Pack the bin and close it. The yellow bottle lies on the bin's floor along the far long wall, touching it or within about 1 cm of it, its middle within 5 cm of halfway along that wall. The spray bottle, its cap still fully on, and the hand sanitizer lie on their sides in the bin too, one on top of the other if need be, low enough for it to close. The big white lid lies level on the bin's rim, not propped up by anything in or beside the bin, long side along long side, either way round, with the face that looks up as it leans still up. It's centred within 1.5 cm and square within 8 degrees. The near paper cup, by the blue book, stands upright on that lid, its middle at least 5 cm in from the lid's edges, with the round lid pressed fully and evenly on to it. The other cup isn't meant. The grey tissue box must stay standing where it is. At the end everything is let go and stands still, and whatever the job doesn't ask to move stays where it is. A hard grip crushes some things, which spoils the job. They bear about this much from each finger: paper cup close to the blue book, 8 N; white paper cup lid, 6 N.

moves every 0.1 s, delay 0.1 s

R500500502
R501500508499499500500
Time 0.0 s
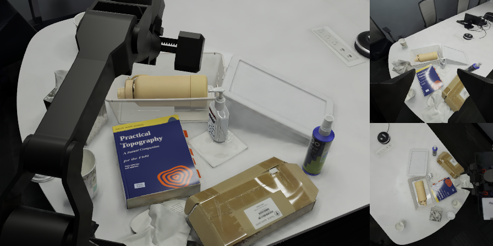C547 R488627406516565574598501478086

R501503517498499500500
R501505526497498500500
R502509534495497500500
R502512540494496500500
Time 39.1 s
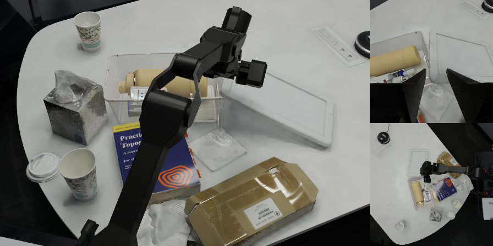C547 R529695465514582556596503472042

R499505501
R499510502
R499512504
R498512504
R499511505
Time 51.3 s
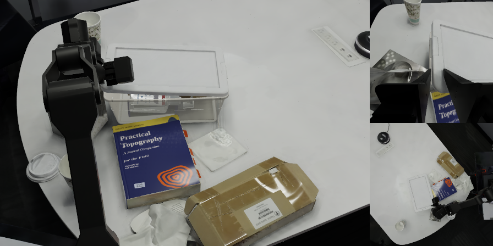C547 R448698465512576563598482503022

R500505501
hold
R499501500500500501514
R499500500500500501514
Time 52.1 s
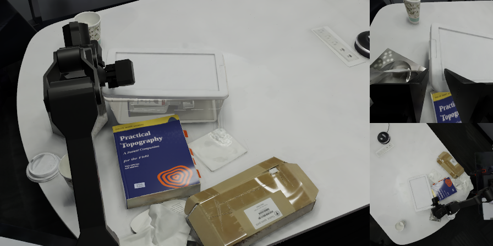C547 R449699465512576564598483503033

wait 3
R500495499
R500489499
R501487498500500500515
R502486498500500500515
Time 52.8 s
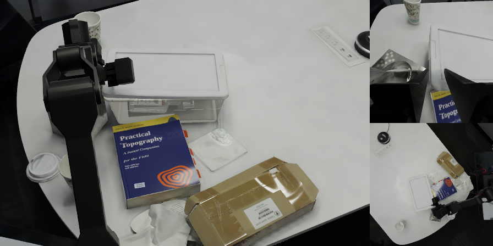C547 R449698465512576564598483503033

R504487496500500500526
R505488496500500500516
R505489495500500500530
R506489495500500500516
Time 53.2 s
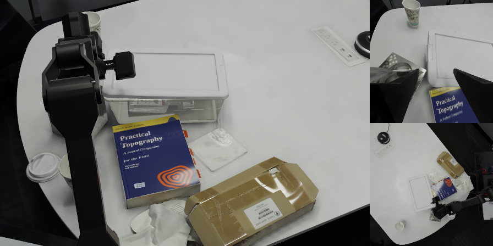C547 R450692464511576564599483503071

R503494497500500500511
R502498499
hold
hold
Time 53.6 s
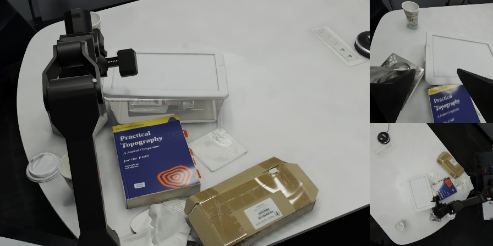C547 R451689463511576564599483502086

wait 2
R499499499
R498499496500499500500
R497500491500498501500
R495501486500498502500
R494501482501497502500
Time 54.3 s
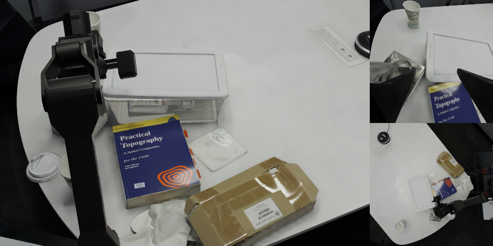C547 R451689460510576564599484504086

R493501477502496502500
R492502473502496502500
R492503468501496502500
R492504464501495503500
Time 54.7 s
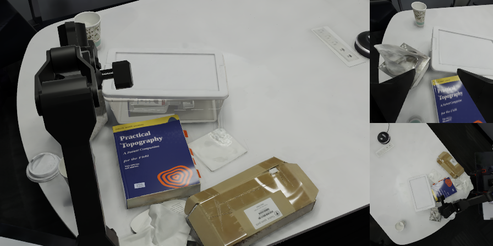C547 R447689450505575566599487508086

R493505460502494503500
R493506457502494503500
R495507454502494503500
R495507452502494504500
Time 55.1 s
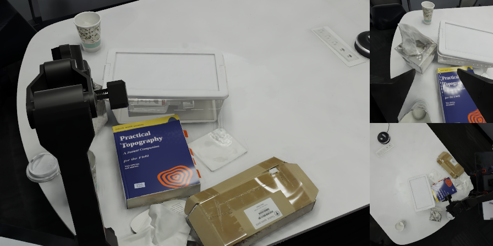C547 R445690437497573568598490514086

R496509451501494504500
R498509451501494503500
R499510451502494502500
R500510453502495503500
